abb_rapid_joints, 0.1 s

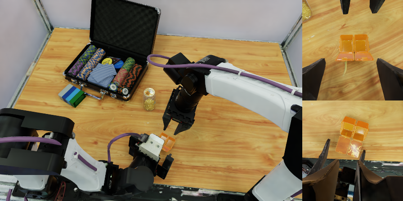R joints 43 96 73 -58 -8 58, 196 -54 109, 2 20 -98, -24 -95 -20, 29. L joints -88 103 24 50 -57 -24, 148 -16 44, 86 -44 -26, -46 -89 -1, 86. Camera -110 -17 719, 55 5 -84, 10 -99 0
T_ROB_R: MoveAbsJ [43.2,96.4,73.1,-58.1,-7.9,57.8], vmax, fine, tool0;
T_ROB_R: g_MoveTo 28.8;
T_ROB_L: MoveAbsJ [-87.7,102.7,24.1,50.3,-57.3,-23.7], vmax, fine, tool0;
T_ROB_L: g_MoveTo 86.0;

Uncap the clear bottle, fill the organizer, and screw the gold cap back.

T_ROB_R: MoveAbsJ [42.7,93.6,70.0,-50.7,-6.2,50.7], vmax, fine, tool0;
T_ROB_R: g_MoveTo 40.3;
T_ROB_L: MoveAbsJ [-88.2,86.0,30.7,13.7,-57.7,-37.5], vmax, fine, tool0;
T_ROB_L: g_MoveTo 86.6;
